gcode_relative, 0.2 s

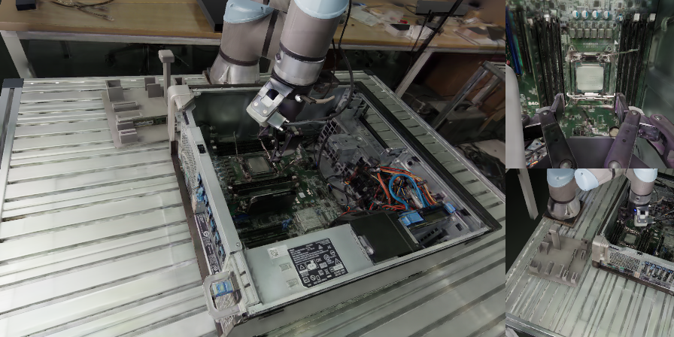R 339 -51 86, 0 0 -100, -100 1 0, 64. Camera 699 -318 486, -56 38 -73, 36 91 20

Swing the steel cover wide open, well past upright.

G91 G1 X-0.1 Y-4.9 Z0.2 A0.0 B0.0 C0.0 S74.6
